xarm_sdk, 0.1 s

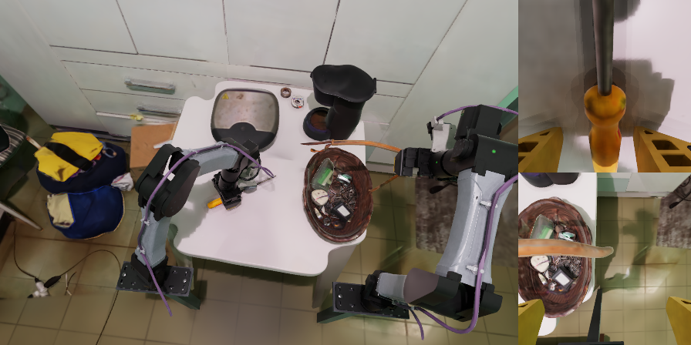R 273 -361 312, 44 0 -90, -1 -100 0, 93. L 277 149 13, -12 19 -97, -84 -54 0, 49. Camera -138 8 965, 48 3 -88, 9 -100 1
right.set_servo_cartesian([273.1, -361.4, 311.5, -179.9, -25.8, -0.6])
right.set_gripper_position(850)
left.set_servo_cartesian([277.1, 148.7, 12.9, -180.0, 12.9, -57.5])
left.set_gripper_position(452)

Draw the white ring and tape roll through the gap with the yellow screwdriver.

left.set_servo_cartesian([284.5, 143.3, 21.1, -180.3, 8.1, -55.8])
left.set_gripper_position(456)
